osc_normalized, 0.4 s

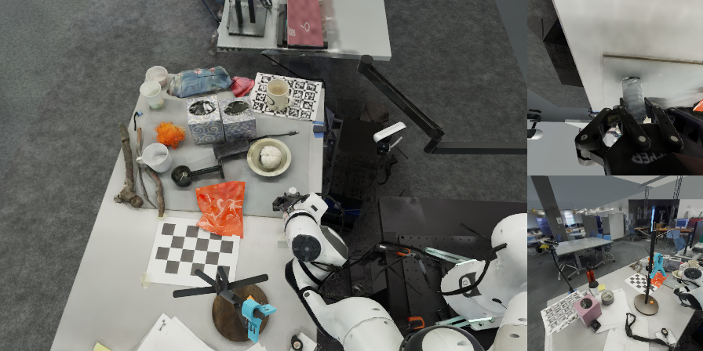R 488 -293 56, 4 -70 -71, 100 7 -2, 38. Camera 571 160 1085, 1 -46 -89, -100 -4 1

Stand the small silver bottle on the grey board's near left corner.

[0.005, -0.001, 0.003, 0.001, 0.003, 0.004, 0.99]
